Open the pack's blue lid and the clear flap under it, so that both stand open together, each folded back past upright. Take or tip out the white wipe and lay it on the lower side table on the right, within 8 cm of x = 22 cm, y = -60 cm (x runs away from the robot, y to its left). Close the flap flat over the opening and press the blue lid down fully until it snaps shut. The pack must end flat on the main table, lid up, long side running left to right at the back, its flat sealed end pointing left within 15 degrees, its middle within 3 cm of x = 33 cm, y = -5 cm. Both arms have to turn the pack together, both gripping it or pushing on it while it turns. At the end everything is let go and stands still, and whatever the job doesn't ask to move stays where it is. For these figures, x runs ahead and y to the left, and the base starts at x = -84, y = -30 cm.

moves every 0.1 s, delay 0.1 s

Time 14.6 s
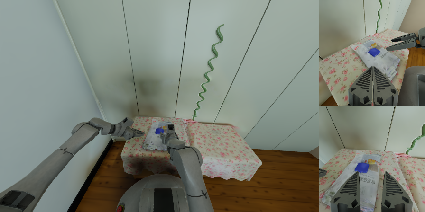C533 R513644372501564577600499500092e528600226 L473647372566566535549497413000e394581260 E500533

R467507512498509501500e475485518 L510502527502513502500
R476502509499505501500e492497517 L507499521503508501500
R489499506 L504498512502504500500
R495497504 L501498506e499493508
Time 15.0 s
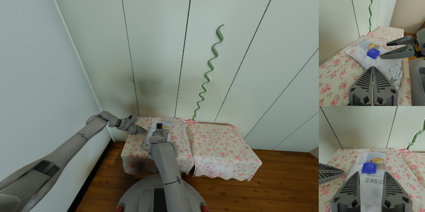C533 R504647374508566575600499490092e519595231 L477649378570567526536499407000e397578274 E500533

R497497502 L499499504e497493504
R497498502 L497497504
R497498502 L499498503
R497498502 L501498502
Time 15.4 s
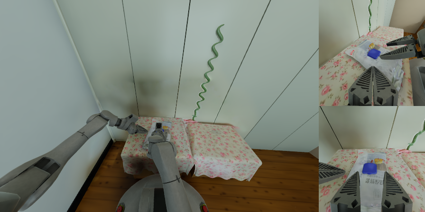C533 R504647375508565575600499490092e519595232 L477649379569567526536499407000e397576275 E500533

R498498501 L500499501
R498499501 L500499501
hold
hold
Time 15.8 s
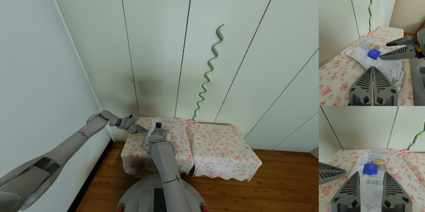C533 R503646375508565575600499490092e519595232 L477649379569567527536500407000e397576276 E500533

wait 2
R499503505500501501495 L507503503500500501505
R499506511500502501495 L513505507
R500511519500504500493 L518507511
R499513525500504500495e504504528 L519508513
